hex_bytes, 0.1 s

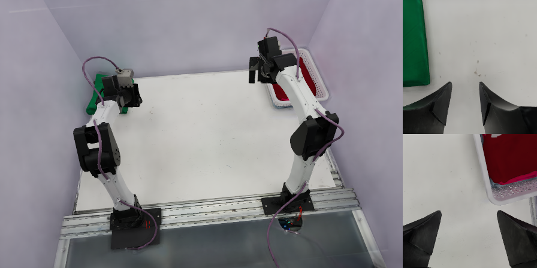R 259 724 655, 18 75 64, 98 -12 -14, 89. L -314 842 648, 17 63 75, 98 -12 -12, 42. Camera 964, -1 88 48, 100 1 0

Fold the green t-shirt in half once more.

80080080080080080000082B77286783E80C7F8891
